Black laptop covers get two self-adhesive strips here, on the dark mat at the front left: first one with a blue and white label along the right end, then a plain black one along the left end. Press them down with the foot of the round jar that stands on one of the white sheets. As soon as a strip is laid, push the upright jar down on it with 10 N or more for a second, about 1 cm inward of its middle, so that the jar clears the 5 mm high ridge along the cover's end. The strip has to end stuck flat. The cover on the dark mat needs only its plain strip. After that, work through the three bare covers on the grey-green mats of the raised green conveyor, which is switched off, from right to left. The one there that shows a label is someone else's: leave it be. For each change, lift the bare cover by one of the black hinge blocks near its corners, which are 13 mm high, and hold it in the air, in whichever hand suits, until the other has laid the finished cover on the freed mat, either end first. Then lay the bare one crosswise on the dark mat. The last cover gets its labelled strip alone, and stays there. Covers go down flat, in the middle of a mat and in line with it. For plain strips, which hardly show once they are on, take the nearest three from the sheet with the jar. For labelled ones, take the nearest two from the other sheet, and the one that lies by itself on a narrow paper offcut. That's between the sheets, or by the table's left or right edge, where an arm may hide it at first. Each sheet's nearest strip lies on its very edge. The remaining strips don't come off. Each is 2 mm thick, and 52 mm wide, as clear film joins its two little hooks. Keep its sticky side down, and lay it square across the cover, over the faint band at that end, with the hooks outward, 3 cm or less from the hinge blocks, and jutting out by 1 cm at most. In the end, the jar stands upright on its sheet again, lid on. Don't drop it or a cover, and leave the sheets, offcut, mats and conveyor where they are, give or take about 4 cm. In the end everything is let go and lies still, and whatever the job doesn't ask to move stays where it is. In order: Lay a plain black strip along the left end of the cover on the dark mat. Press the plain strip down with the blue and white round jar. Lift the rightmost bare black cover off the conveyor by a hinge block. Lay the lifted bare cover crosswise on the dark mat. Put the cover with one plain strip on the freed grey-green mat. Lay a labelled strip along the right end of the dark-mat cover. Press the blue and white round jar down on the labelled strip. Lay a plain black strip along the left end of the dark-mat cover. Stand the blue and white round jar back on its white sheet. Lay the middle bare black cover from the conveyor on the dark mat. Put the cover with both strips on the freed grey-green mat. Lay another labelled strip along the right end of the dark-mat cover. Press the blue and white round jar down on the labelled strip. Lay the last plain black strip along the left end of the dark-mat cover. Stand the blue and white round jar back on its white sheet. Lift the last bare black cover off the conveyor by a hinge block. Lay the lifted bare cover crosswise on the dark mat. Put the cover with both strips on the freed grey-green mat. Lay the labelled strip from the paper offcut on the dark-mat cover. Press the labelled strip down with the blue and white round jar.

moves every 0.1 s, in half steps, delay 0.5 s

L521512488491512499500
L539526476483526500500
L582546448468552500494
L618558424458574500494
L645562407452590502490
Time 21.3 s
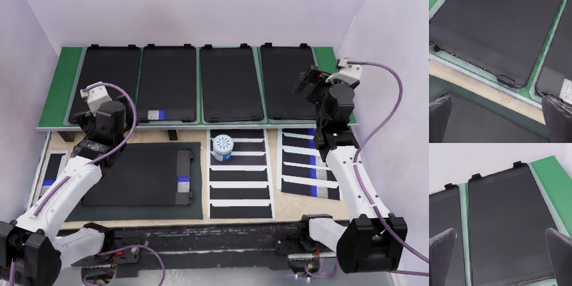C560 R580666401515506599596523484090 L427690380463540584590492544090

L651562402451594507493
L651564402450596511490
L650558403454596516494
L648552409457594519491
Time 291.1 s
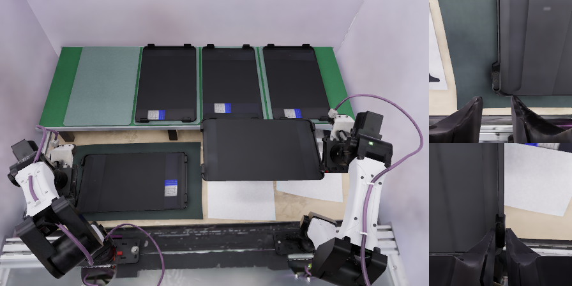C560 R586700345492589546600508503010 L395727331500597526600500503030

L496520499
L493530500
L493534500
L490534503
L490528507
L491526509504500505500
L491520509504500505500
L493514507
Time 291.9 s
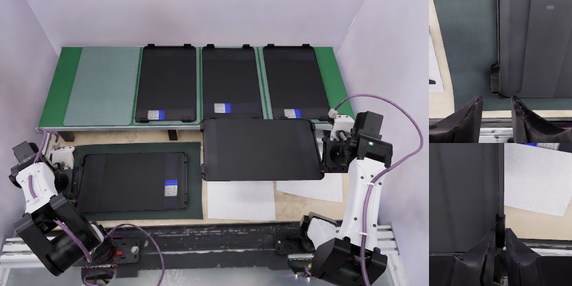C560 R586700345492589546600508503010 L395730331501597524600498504030

L493508507
L495504507
L498502503
hold
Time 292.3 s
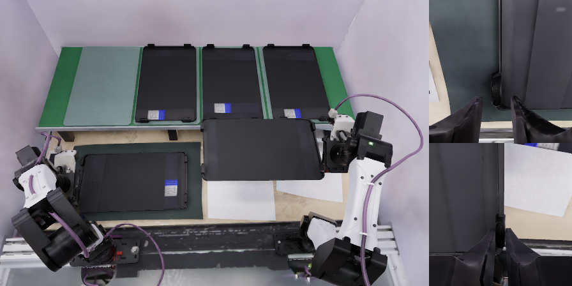C560 R586700346492588546600508503010 L394735330501597524600498504030

hold
hold
hold
hold
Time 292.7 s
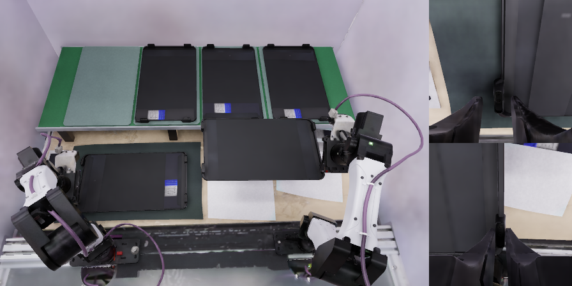C560 R586700346492588546600507503010 L394736331499597525600500504030

L500498500500498500477
L503498500500498500477
L503498500500500500479
L497498500499500504491
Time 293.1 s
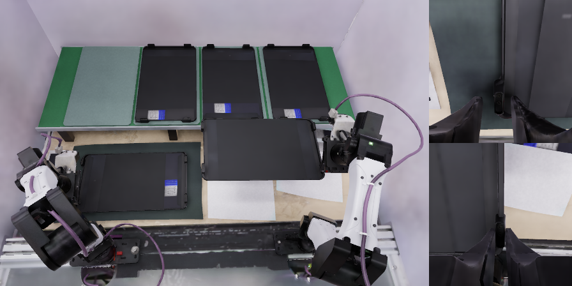C560 R586700346492588546600507503010 L394736331499597525600500504030

L497498500499500504492
L497498500499500504492
hold
hold
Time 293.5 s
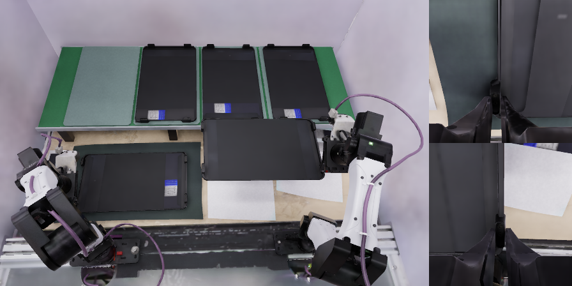C560 R586700346492588546600507503010 L395736331501597526600498504010

L497496500500500503492
L497496500503500500492
L497490500503500495492
L497486500506500492492
L503478500505500486492
L507470497506502482492
L520446492503502478492
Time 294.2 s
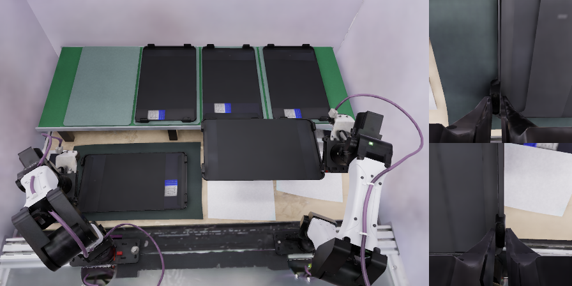C560 R586700346492588546600507503010 L395736331500597526600499504010

L533428489503504472492
L537402492503504472492
L541384495504504473492
L540370499505502476492
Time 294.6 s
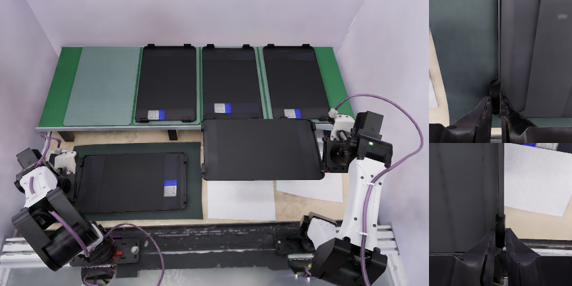C560 R586700346492588546600507503010 L394736330501597525600498505010

L541362497505502476492
L535366503508502479492
L529370508510502483492
L526398511512502484492
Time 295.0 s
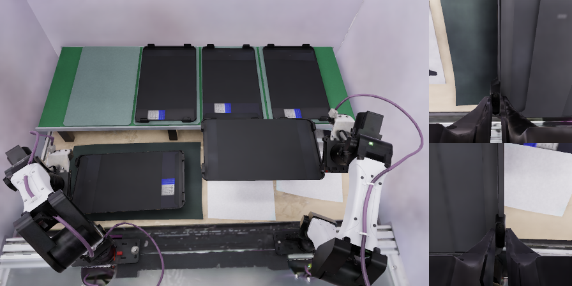C560 R586700346492588546600507503010 L393725328503597522600496505010

L522422513512502484492
L526458511508504481492
L527478510507504480492
L527486510507504480492
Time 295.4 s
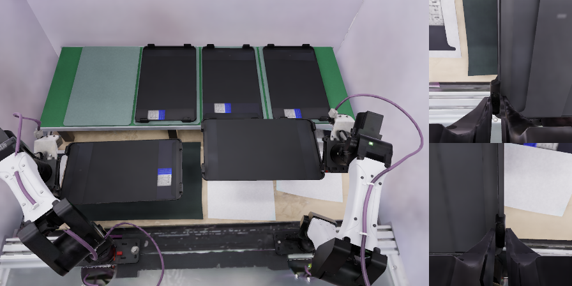C560 R586700346492588546600507503010 L392708329501597524600498505010

L525486510508502481492
L522486513510502483492
L521484515510502483492
L520486514510504485492
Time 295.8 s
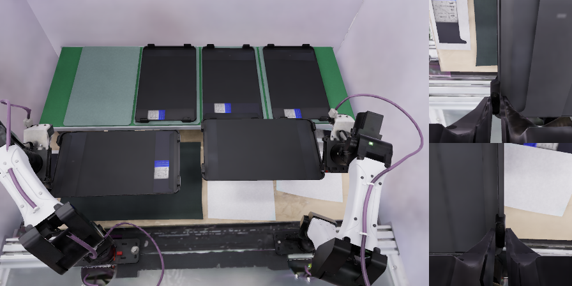C560 R586700346492588546600507503010 L392697330499597526600499505010

L518490513509502487492
L516496509507502490492
L513498507506502492492
L505500506
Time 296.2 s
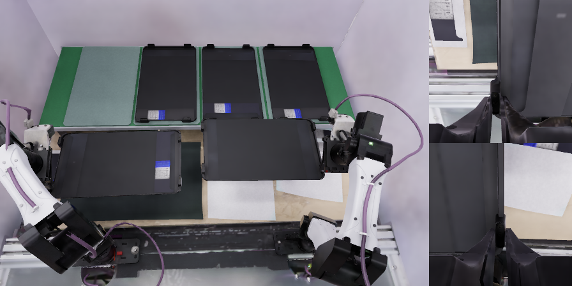C560 R586700346492588546600507503010 L393697329502597526600497505010

L500500503
hold
hold
hold
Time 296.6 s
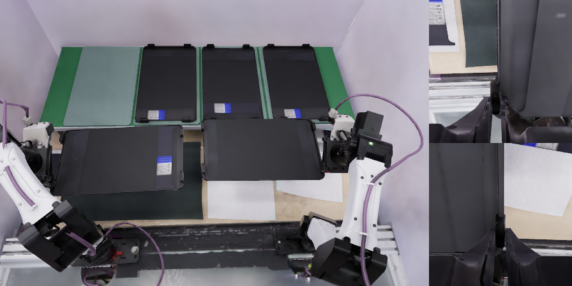C560 R586700346492588546600507503010 L395696330507596529600491504010

hold
L500500514499482502492
L502498528499464502492
L510498559502430501492
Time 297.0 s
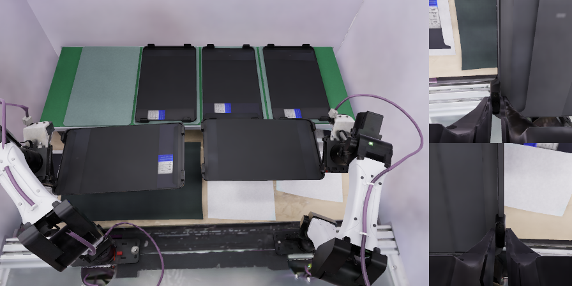C560 R586700346492589546600507503010 L395696331509595530599490503010

L516496585503406502492
L523496602504394505492
L524496611504388505492
L522496614505388506492
L520494617507388510492
L518492616508390513492
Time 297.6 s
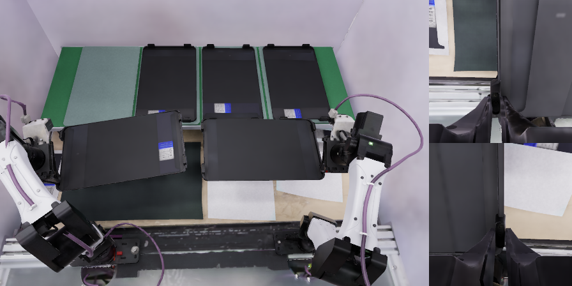C560 R586700346492589546600507503010 L398695336505595530597488522010

L518490619510392514492
L520490617511392515492
L520490610508392516492
L523488605507396517492
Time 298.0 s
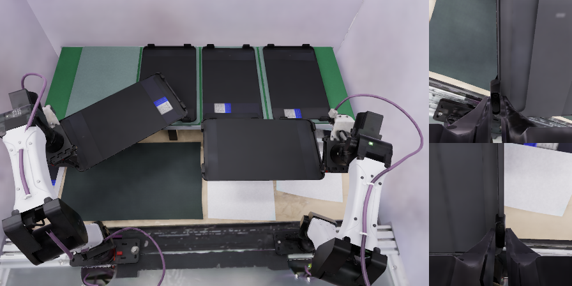C560 R586700346492589546600507503010 L407697350496597524579488561010

L522488604506400519492
L520490606508418520492
L518490609509436521492
L509500590511456523492
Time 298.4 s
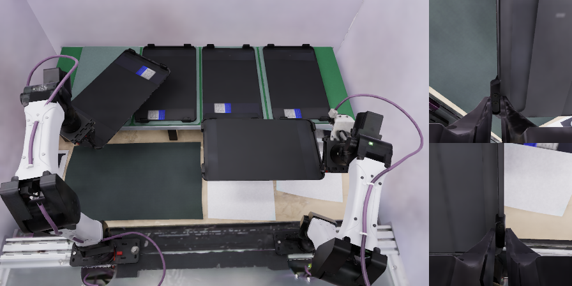C560 R586700346492589546600507503010 L414697364487598518550491586010

L502506573511470523492
L488518541510480524492
L480520528510486524492
L474518523511490525492
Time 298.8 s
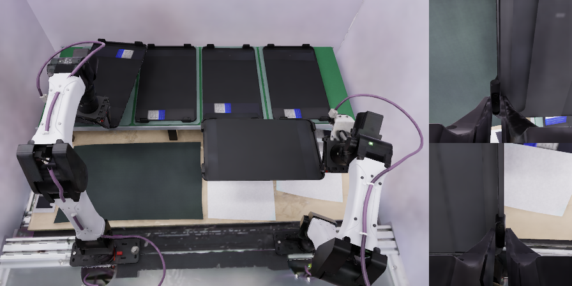C560 R586700346492589546600507503010 L423697382482598508510494599010

L472520522511494525492
L473512520511496525492
L473504520513496524492
L473498520514498525492
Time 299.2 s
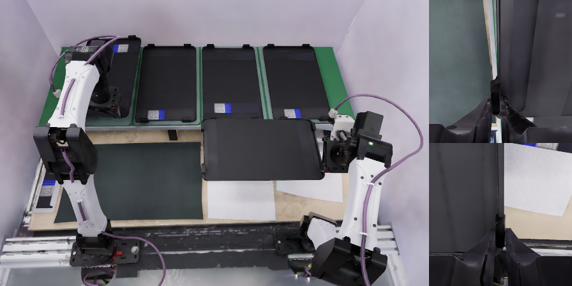C560 R586700346492589546600507503010 L427700389482598505500495600010

L473498520513498524492
L473498517511498525492
L473494517511498525492
L472494515511498523492
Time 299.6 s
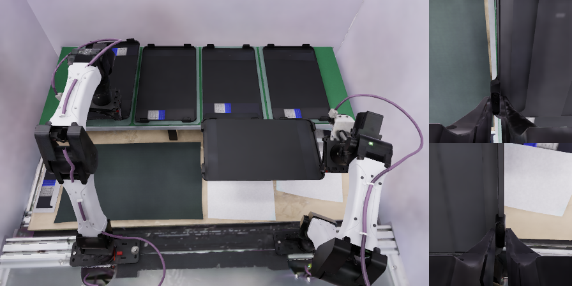C560 R586700346492589546600507503010 L427703390482598504498496600010

L475492511509498521492
L474490506507498517492
L476486503507498515492
L483484500505498511492
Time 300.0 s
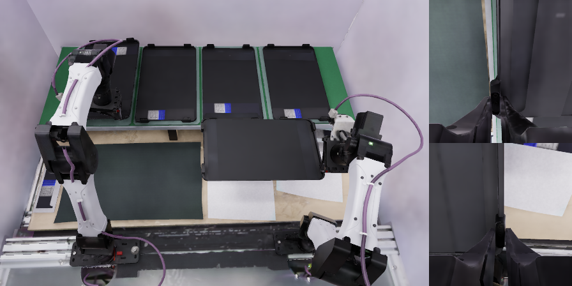C560 R586700346492589546600507503010 L427703390481598505498495600010

L490486497504498505492
L494490498
L498496499
hold
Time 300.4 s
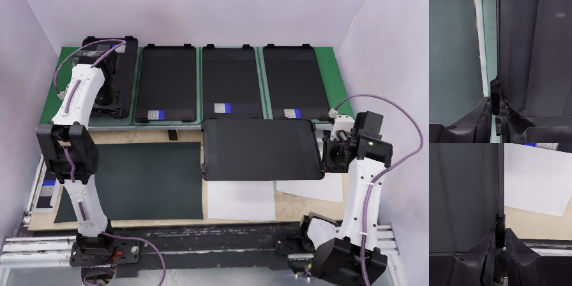C560 R586700346492589546600507503010 L425704392475596507498492600010

hold
hold
L501506498
L501510498497500498492
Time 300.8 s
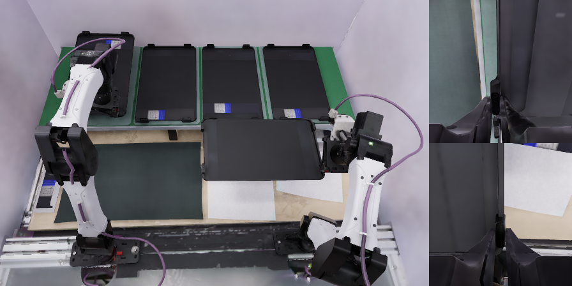C560 R586700346492589546600507503010 L423703392471595510498489599010

L501522498
L501532498492500497492
L501544498491500496492
L502546501491500496492
L500552503489500495492
L502552504487500493492
L502552504487500493492
L505552503486502492492
L506548502487502491492
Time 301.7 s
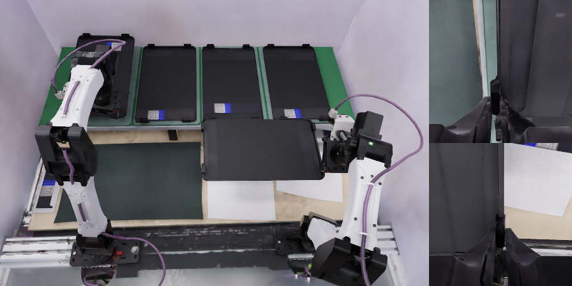C560 R586700346492589546600507503010 L423704392471595508498490600010

L506542502487502491492
L504538501489502492492
L504534501490502493492
L502532501492502494492
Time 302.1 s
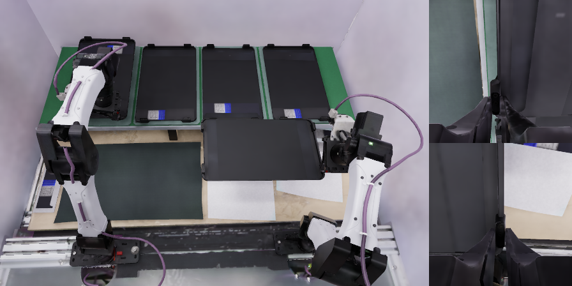C560 R586700346492589546600507503010 L423707392471595507498492600010

L502530501492502494492
L502530501492502494492
L503528500492502494492
L501522498493502495492
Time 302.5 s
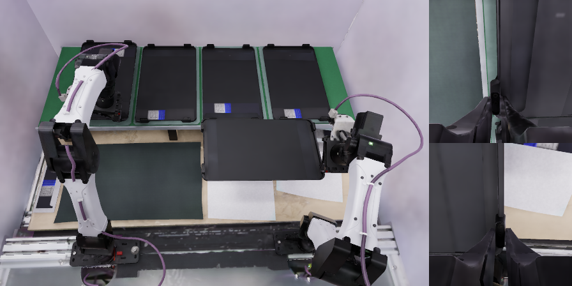C560 R586700346492589546600507503010 L424709392472596505498494600010

L501510498
L502504494
L503504492
L503504492
L503504492
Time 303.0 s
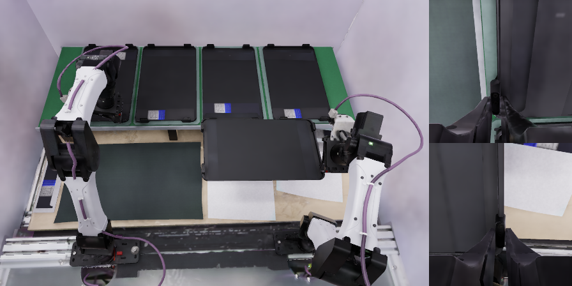C560 R586700346492589546600507503010 L424711393474596503498496600010

L503504492
L503504492
L503504492
L503502492
L502502494
L502502494
L502502494
L502500494
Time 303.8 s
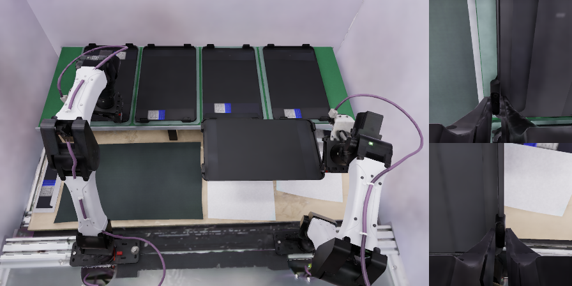C560 R586700346492589546600507503010 L424712393474597503498496600010

L501500496498500499492
L501498498
L501496498502500501492
R488500499499508502491 L500496500502498501514
R477500498497516500491 L500496500502500501511
R442498498499528502491 L501492498503498500509
R414496500503536502491 L498488499
R384492501508534503491 L496478499503498502506
R371490506511534505491 L494468501502498504506
R361490512511528505491 L493448503509498504513
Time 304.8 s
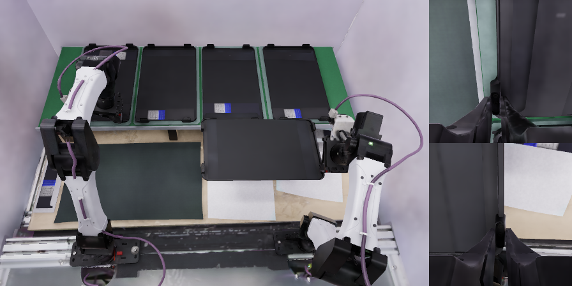C560 R585701346492589545600508501010 L424712393475597503498496600021

R356490515513526507491 L494430508514498505509
R352484522513524507491 L493408510524498505507
R347470528519522508491 L494384508531498505500
R341458534523520512491 L493372507534498504500
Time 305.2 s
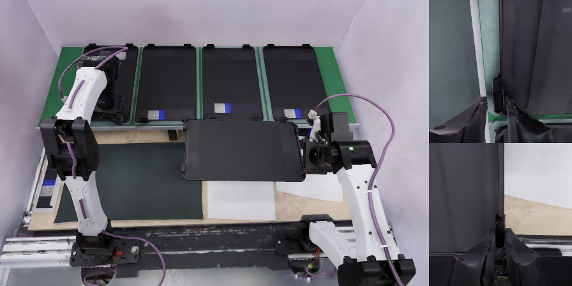C560 R569701343492590543600509501010 L425712392476597502499498600023

R336458533522516513491 L494366505534498504500
R337464529521514512491 L492390504527496504500
R338466527520512510491 L493420500517496504500
R339468525520512510491 L493448495511496505500
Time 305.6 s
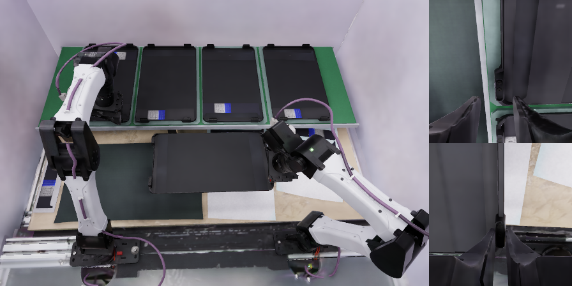C560 R543705338493593537600506504010 L425706392476597504499495600034

R341466524520510510491 L494462498508496506500
R355474524519508511491 L493472503508496506500
R369480525520508510491 L492472504511496505500
R394498525521508512491 L491472509511496505500
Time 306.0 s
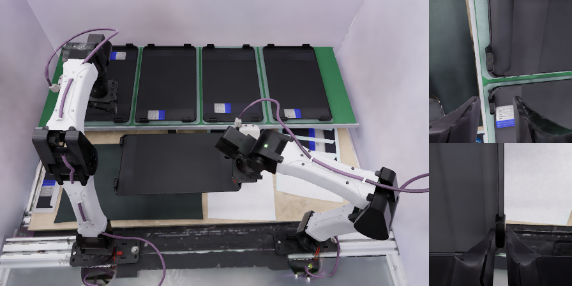C560 R522704337493593537600506504010 L425694393477596514499485599034

R408512525522508513491 L491472509511496505500
R429538520521508515491 L491472509511496505500
R436556518522508518491 L491480506509496504500
R457580511521506512491 L492488501505496503500
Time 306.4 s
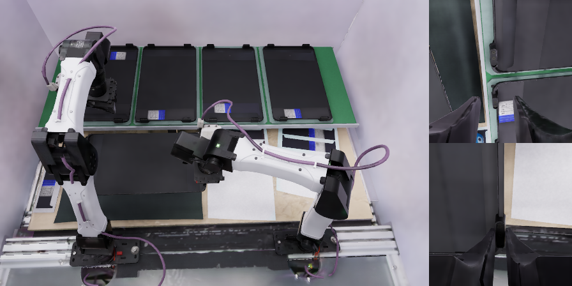C560 R495704336490592537600509505010 L425691391477596513499486599034

R480598503519506504491 L494490501
R492582504517504500491 L497492500
R493560510517504500491 L500492500
R485520521519504504491 L500494500
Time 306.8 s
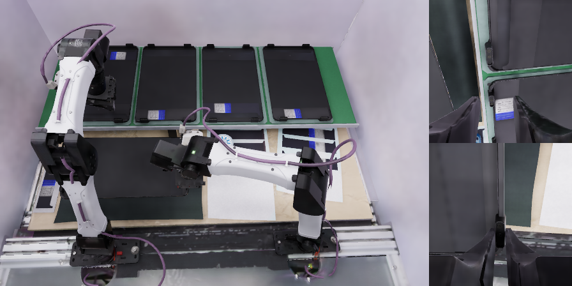C560 R484712335488592538599511504010 L424689392475596516499483599034

R479496527521504508491 L500496500
R480486528521504508491
R484486526520504507491
R489488526519504504491
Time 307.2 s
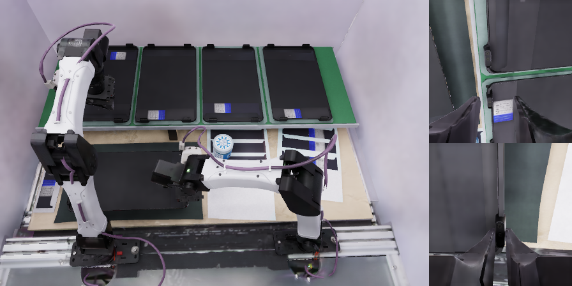C560 R486727331492593537600507504010 L424689392474595516498483598034

R491488526519504504491
R493488524518504503491
R495490521513504502491
R498492516510504500491
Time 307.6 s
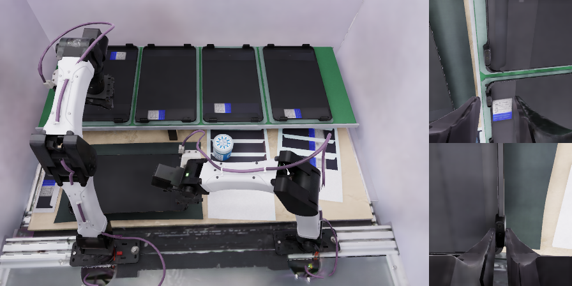C560 R485730331491592537600508505010 L424688392474595517497482598034

R500494510507502500491
R500496507
R499496502
hold
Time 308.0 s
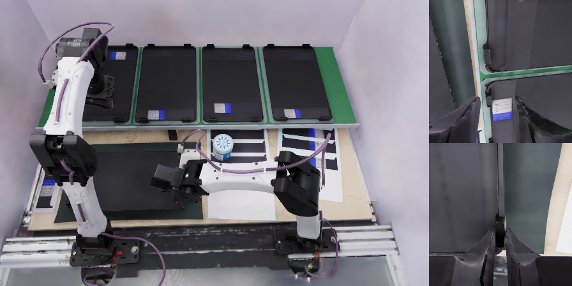C560 R484729332490590541599510504010 L424688392474595517497482598034

hold
hold
R498504499
R498508499498500499491
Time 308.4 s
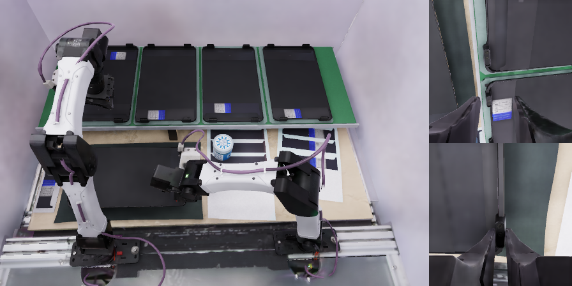C560 R484729334490589545600509503010 L424688392474595517497482598034

R498522499498500496491
R500534497496500492491
R501544498494500491491
R501546498495500489491
R498536499494500491491
R497526500496500492491
R496518499495500494491
R493510500
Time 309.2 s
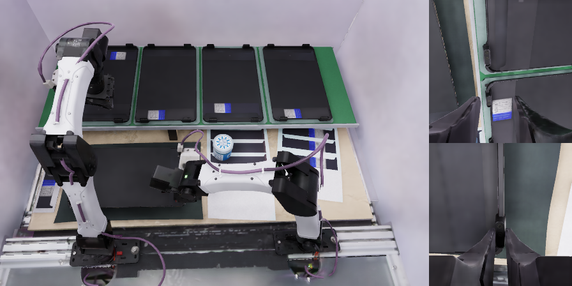C560 R484732334492589545600507503010 L424688392474595517497482598034

R496506499
R498506499
R498506499
R500506500
